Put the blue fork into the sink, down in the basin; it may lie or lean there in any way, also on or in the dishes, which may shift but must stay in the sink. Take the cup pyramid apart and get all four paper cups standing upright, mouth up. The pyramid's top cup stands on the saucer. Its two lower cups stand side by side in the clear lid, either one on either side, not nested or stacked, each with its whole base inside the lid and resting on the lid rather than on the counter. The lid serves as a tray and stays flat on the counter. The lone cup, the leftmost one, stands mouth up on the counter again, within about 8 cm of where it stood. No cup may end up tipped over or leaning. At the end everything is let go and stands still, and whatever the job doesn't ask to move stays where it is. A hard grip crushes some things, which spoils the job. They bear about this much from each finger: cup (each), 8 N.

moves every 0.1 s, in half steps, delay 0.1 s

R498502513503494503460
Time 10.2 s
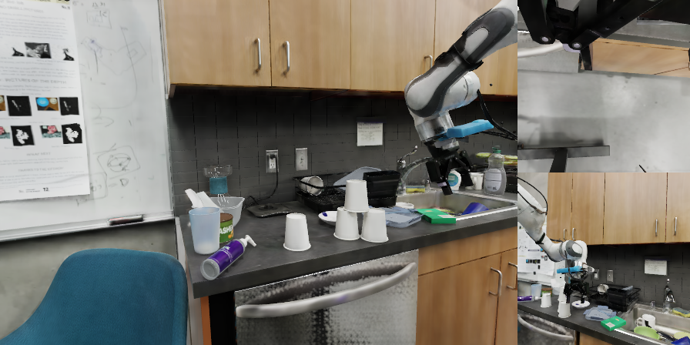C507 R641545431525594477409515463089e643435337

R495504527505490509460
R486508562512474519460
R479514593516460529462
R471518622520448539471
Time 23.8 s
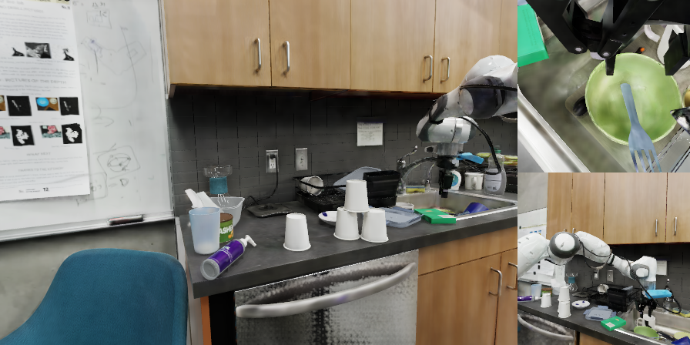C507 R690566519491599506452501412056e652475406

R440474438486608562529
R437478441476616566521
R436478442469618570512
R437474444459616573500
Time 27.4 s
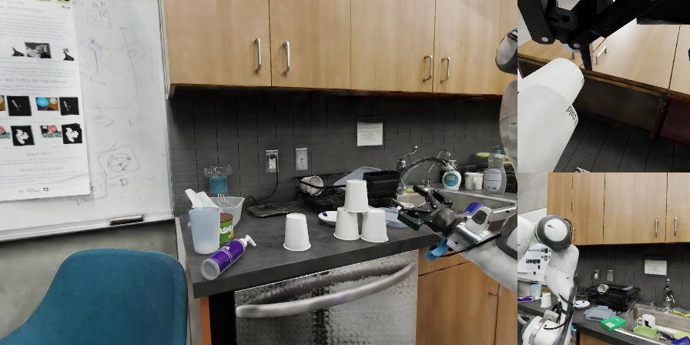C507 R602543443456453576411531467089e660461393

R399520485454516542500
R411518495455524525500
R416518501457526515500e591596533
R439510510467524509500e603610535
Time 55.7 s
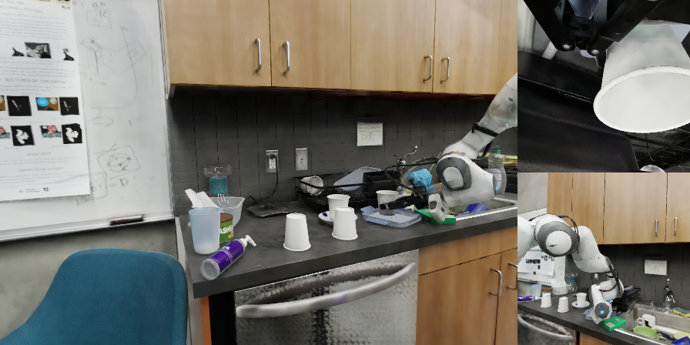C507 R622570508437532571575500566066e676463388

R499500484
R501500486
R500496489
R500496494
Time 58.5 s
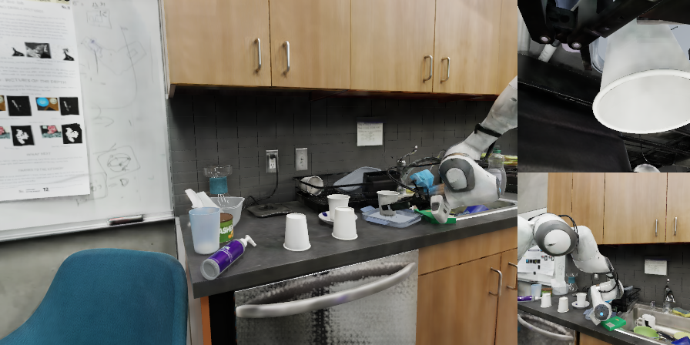C507 R622570506436531570574500567089e677463387

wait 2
R504498496
R509496492
R522488477
R534478463
R540460446500504508500
R542446434498508515500
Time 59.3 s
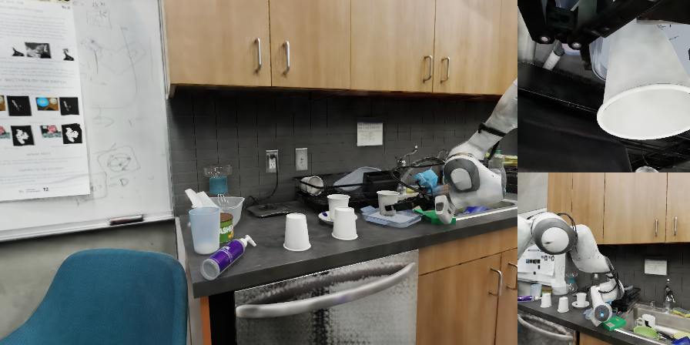C507 R626570503436531570574501567089e678461385

R531426422494516541500
R519412414490524563500
R504400410485530590500
R495396406482532607500e480450426
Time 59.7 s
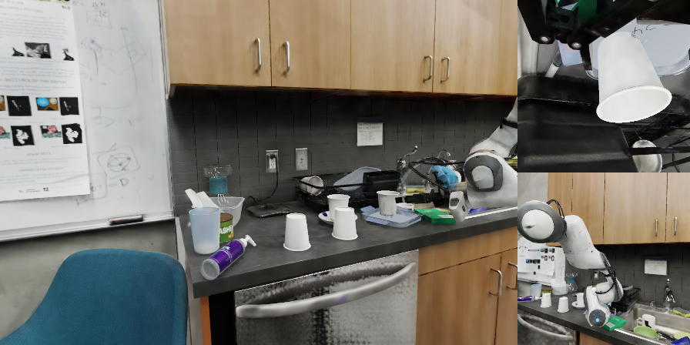C507 R630561493436519574576520561089e678455375

R473404405473528615500e476456438
R457414406468522616500
R429430408459512617500
R412442410453506617500
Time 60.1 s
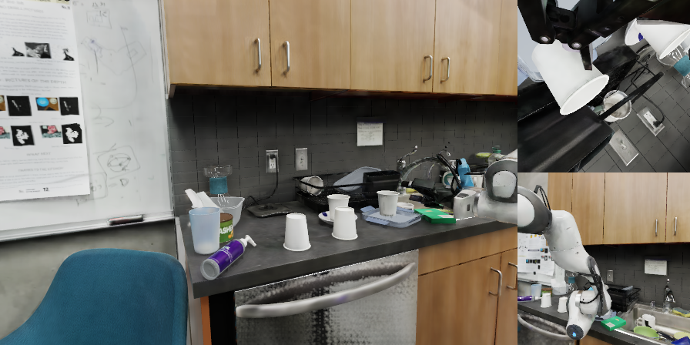C507 R625548479441493581555569546089e679451367

R406464416446502615500e487486482
R408480421442498611500e509502492
R414502430438498609500
R416516439433498608500
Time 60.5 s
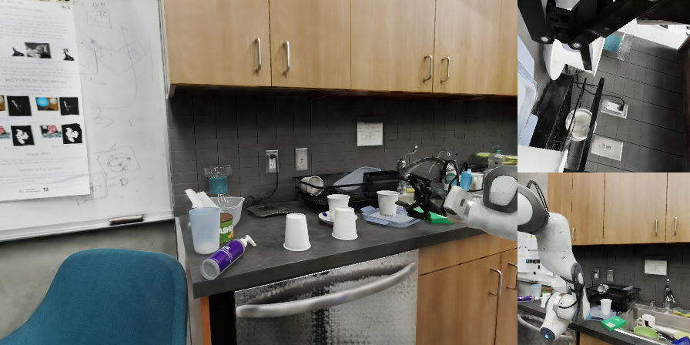C507 R610545465446485583511596525089e678449364

R420528446430502610500
R417534451429504612500
R411546460429506609500
R411558465428508602500e627692581
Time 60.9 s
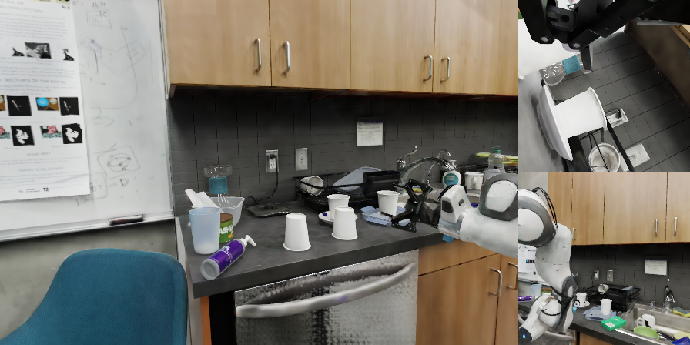C507 R595550451450488586453587484089e688458368

R412568472428510596500e612716589
R412576475428512593500
R415582478430514589500
R414584481433516584500
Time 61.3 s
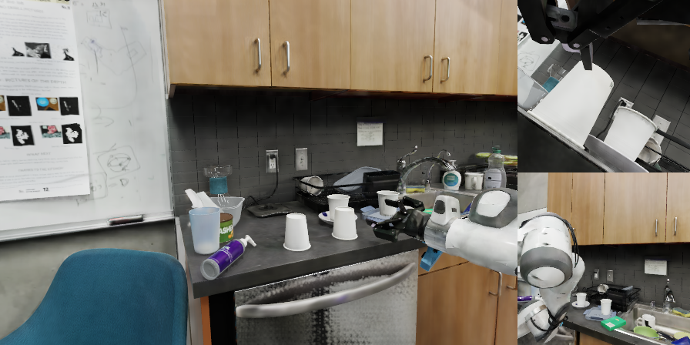C507 R583558443454496589420545461089e701480378

R431572493445516564500e530722554
R445562502459514546500e518688535
R467546514475512526500
R484536521484510512500
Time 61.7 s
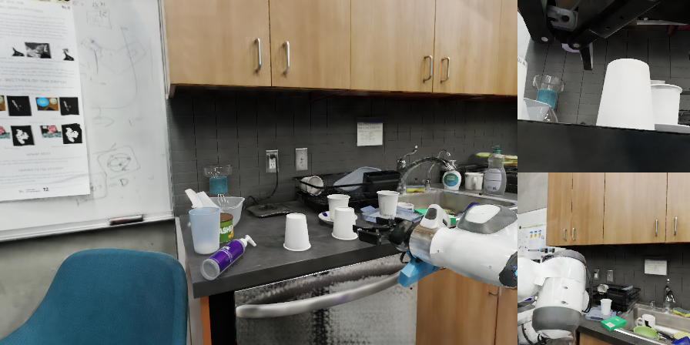C507 R573565438458504591409505458089e706504385

R492526521491506502500
R496520520
R499520517497502494500
R498520515497502494500
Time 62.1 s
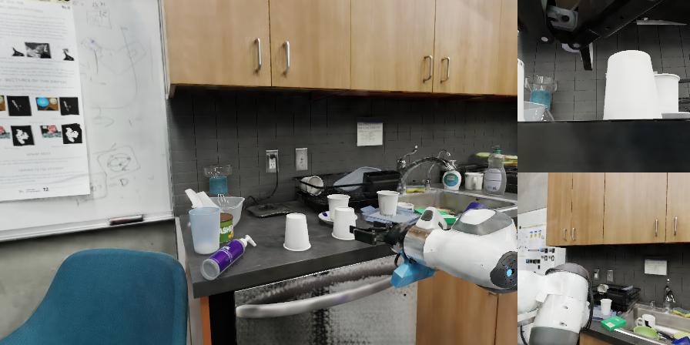C507 R572566438460505591408498460089e707513385

R498518513497502494500
R493514507
R491510502
R492506500
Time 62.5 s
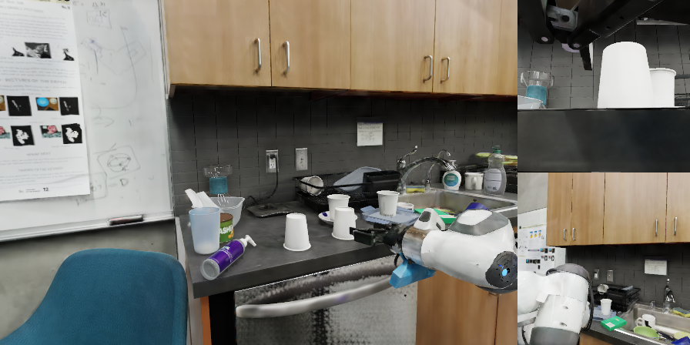C507 R572568440461507592408499461089e707513386

R496502498
hold
hold
R504500499
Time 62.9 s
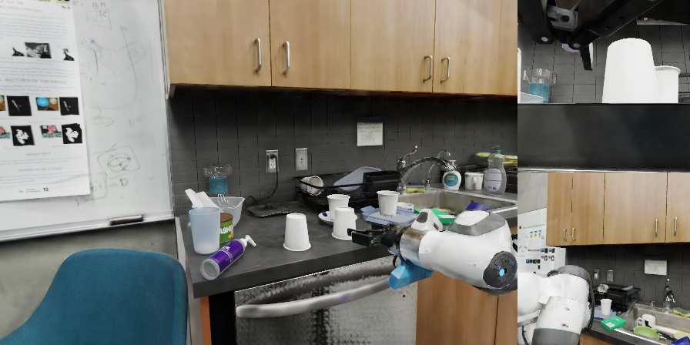C507 R571569440461507592408500461089e706514387

R504498499
R504498499
R503498500
R503498500
R503498500
R503498500
R500498508
R494498517
R483500538
R469500555
R458498569
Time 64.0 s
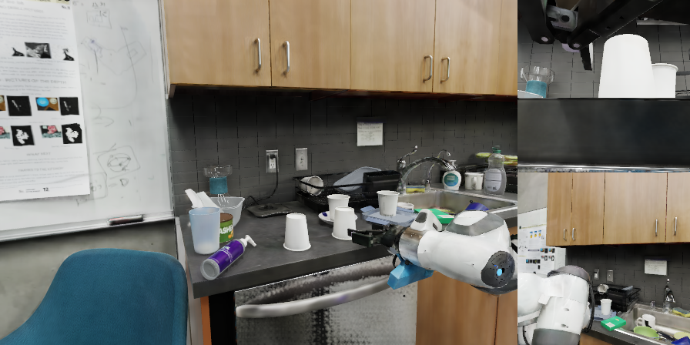C507 R572569442462508592407500462089e706515387

R446500574
R445502570
R449502566
R457502551
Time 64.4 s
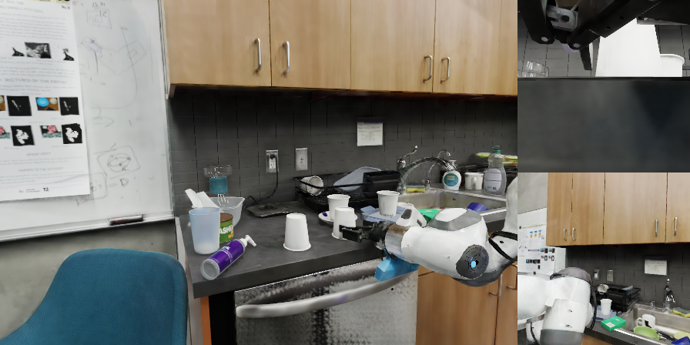C507 R569570451463507593407500463089e703517391

R465502538
R474500524
R480500513
R483498508
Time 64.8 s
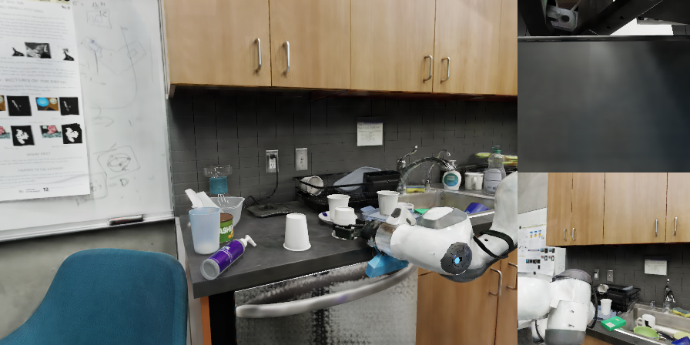C507 R565570457463507593407500463089e700518394

R483498505
R483498505500496500477
R483498505500496500477
R486498505500496500481
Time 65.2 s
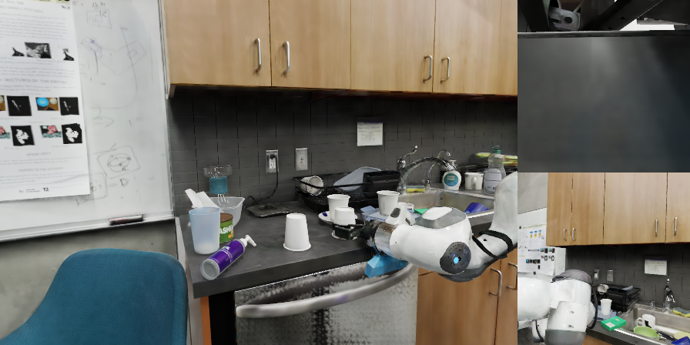C507 R565570457462507592407500462081e700519394

R489498502500496500490
R493500501
hold
hold
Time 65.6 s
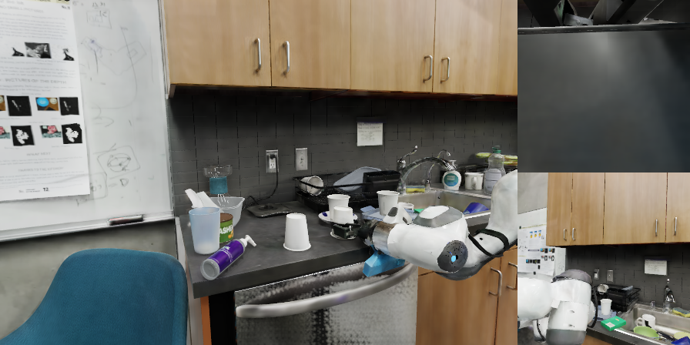C507 R563570458461507592408500460067e699519395

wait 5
R503492500
R503484500
R508466500505498490500
R517448501511494479500
R537436501523488454500
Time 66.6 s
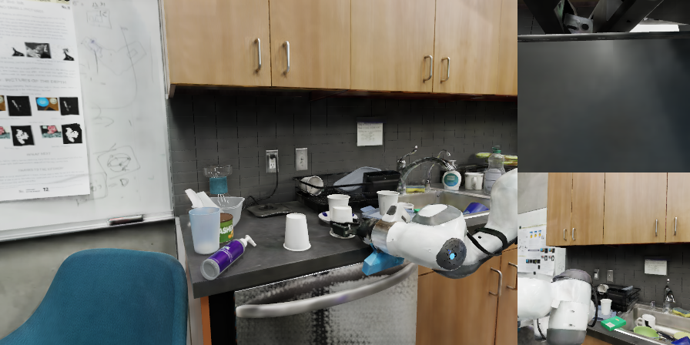C507 R562568458460507591408502460067e699517395

R557432499534482433500
R576434500546476414500e537330419
R589440499553474402500e526304405
R597452505559472393500
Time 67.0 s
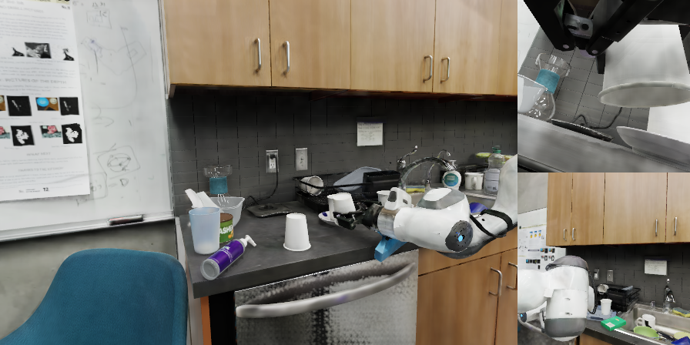C507 R566559461454505589417534455067e703506389

R599462510562472391500
R596472515565468388500
R591480522568468388500
R588488528571468388500
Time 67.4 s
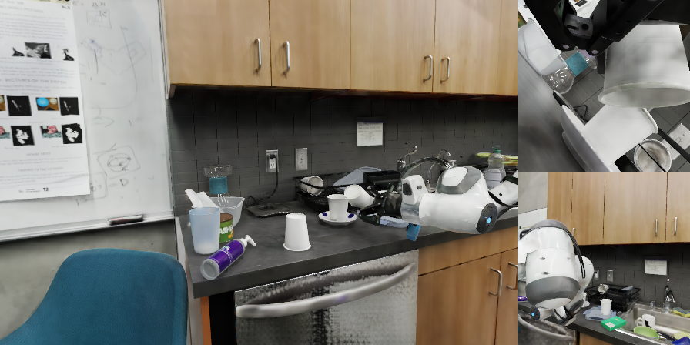C507 R580552464446505584452580465067e704483376

R588494533571468391500
R586498535574470391500
R588502536577470391500
R589504535581472393500
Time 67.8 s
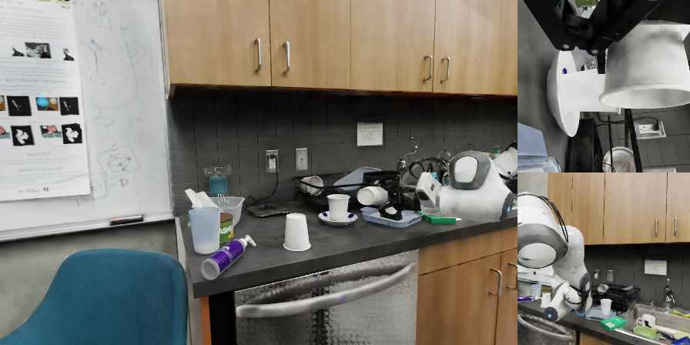C507 R592550470437506577504600495067e696465368

R591506533582472394500
R589512532582476400500
R586510532583480404500
R580510527581482408500
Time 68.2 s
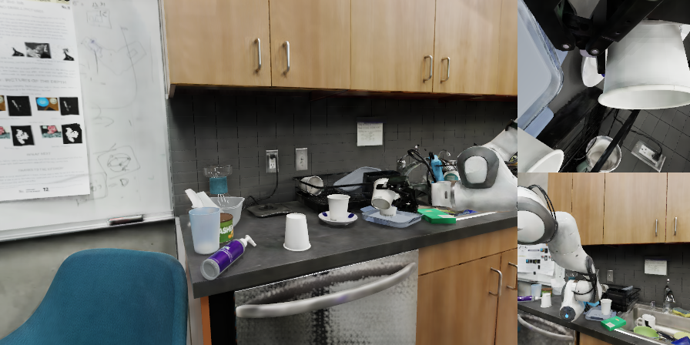C507 R604551475432511572551578536067e686455365

R570510525581484411500
R559512522574484418500
R550514522570486425500e457484521
R533522521553488443500e473498527
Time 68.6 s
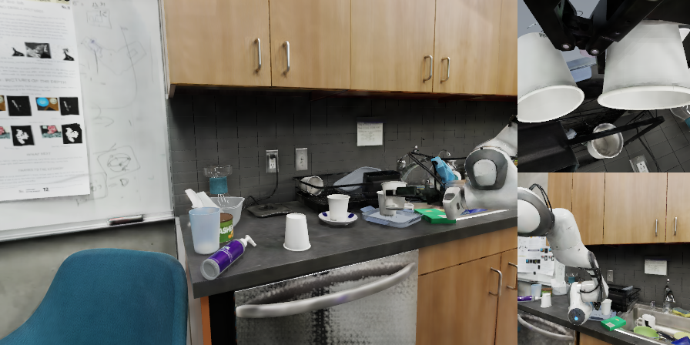C507 R615554480433513573573531561067e681452366

R520528519540490458500
R507526513524492475500
R500522508515494489500
R500516503509496498500
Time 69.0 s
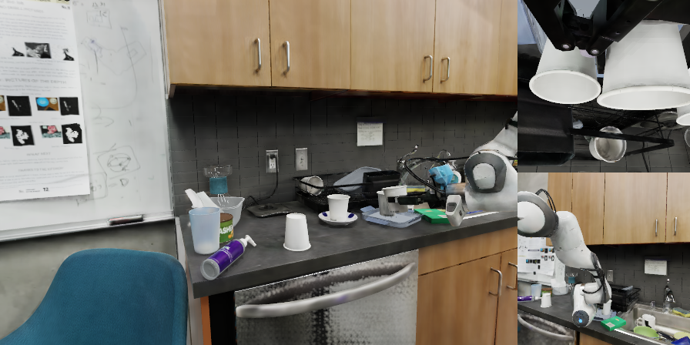C507 R617557483433515573574502567067e679452370

R503512500504496502500
R506510500
R507508499
R506508497
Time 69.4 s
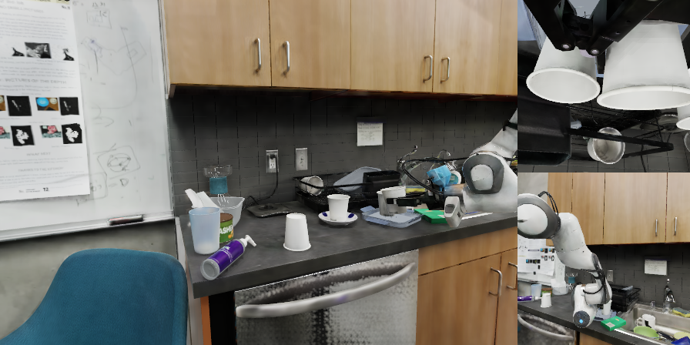C507 R617558484433515573574500568067e679453371

R504508496
R504506496
R503502497
hold
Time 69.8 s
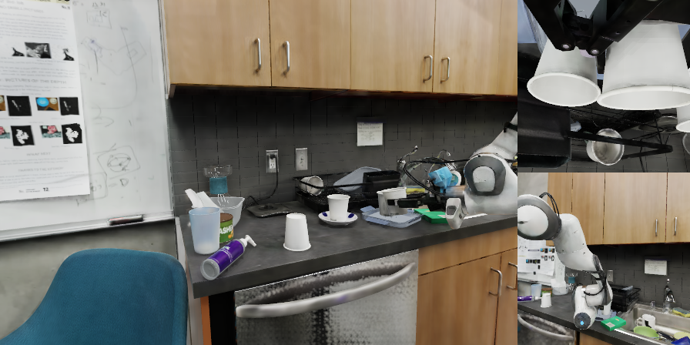C507 R617559483432514572573500568067e680454372

hold
hold
hold
hold
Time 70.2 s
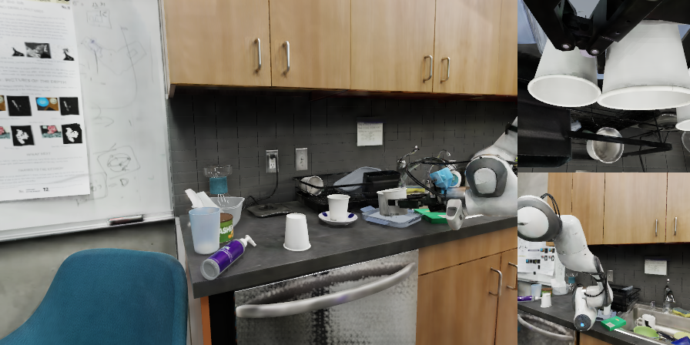C507 R618559483432513572573500569067e681454372

hold
R497496500497494497500
R497494500493488493500
R491510505492488494500
R490528512490490493500
R490540512490494493500
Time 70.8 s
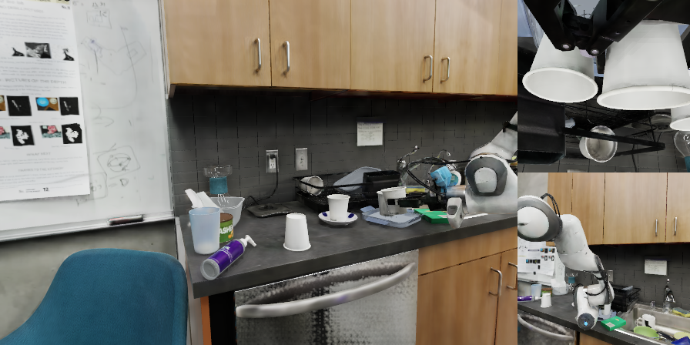C507 R617559483429513569570499572067e681454372

R488546511493498495500
R494540508493500498500
R501536507
R505528506
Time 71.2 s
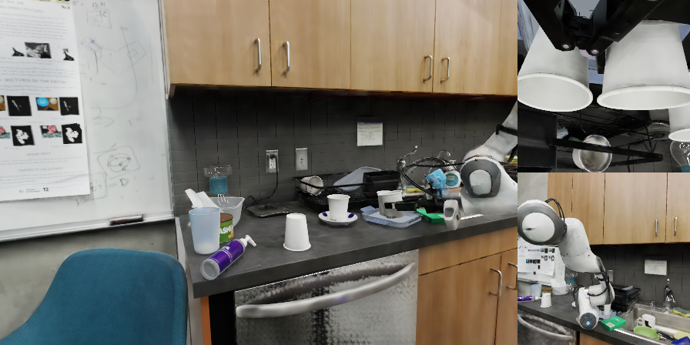C507 R614563484427517567567500574067e681456376

R505520506
R507518502
R509518498
R513520493
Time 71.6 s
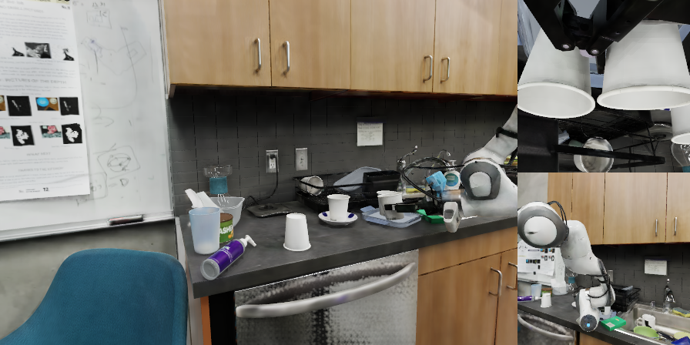C507 R615564485427516567568501574067e682458377

R515520489
R516522488
R515520486
R513520485
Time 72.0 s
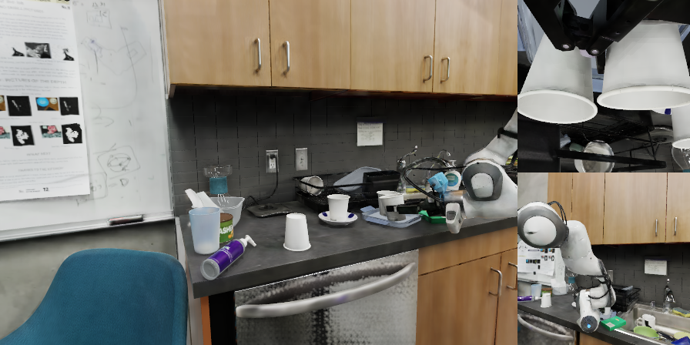C507 R616565484427517567568500574067e682458377

R513518485
R511516485
R509514486
R508512488
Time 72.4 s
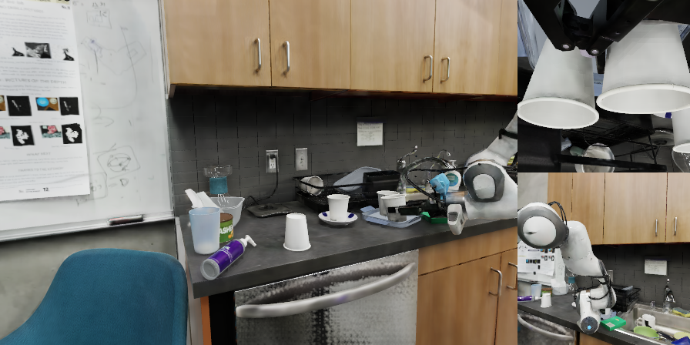C507 R617566484427518566568500574067e683459377

R506512486
R506512486
R506510489
R505508490
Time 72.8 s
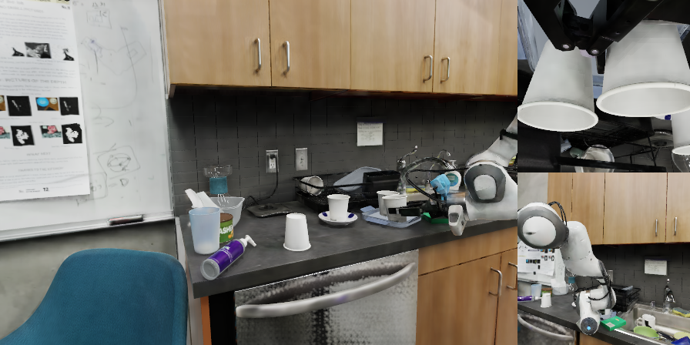C507 R618567483428518567568500574067e683459376

R502504496
hold
R497498503
R497496503
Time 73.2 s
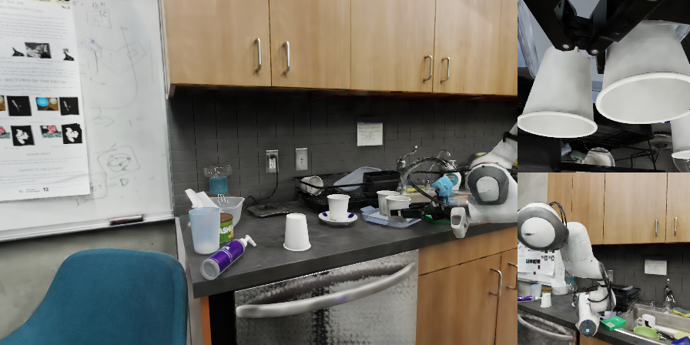C507 R618568482428518567568500573067e684459376

R497496503
R497496503
R500496503
R503496503
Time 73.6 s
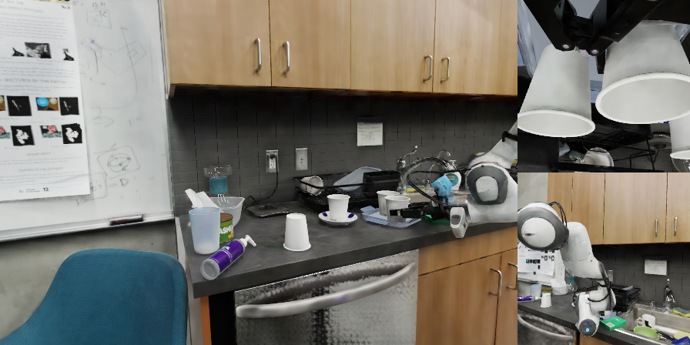C507 R618568482428518567568500574067e684459376

R503498503
R503498503
R503498503
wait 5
R500500500500500500523
R500500500500500500523
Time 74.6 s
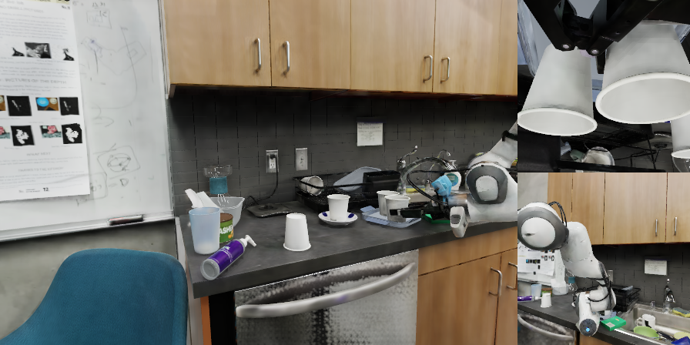C507 R618568482428518567568500573068e684459376

R500500500500500500520
R500500500500500500511
hold
hold
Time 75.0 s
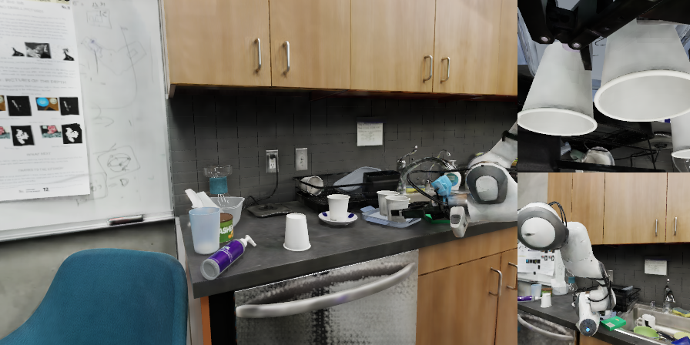C507 R618568482428518567568500573089e684459376

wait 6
R504498496
R510496491
R526492476
R540486461
R548472442497504508500
R547456430496508517500
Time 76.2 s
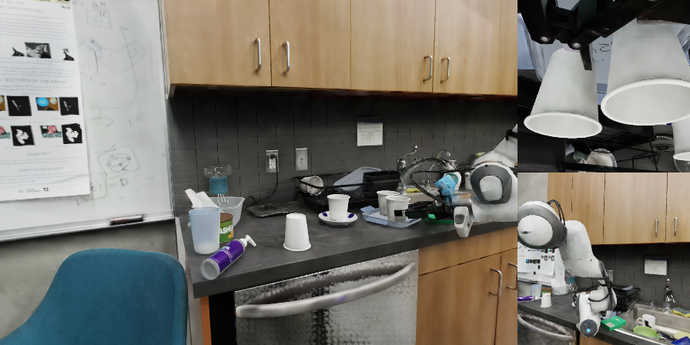C507 R621568482428519567568499573089e685459375

R532428419493522542500
R516408411492536562500
R492402412488544584500
R477406413483546597500
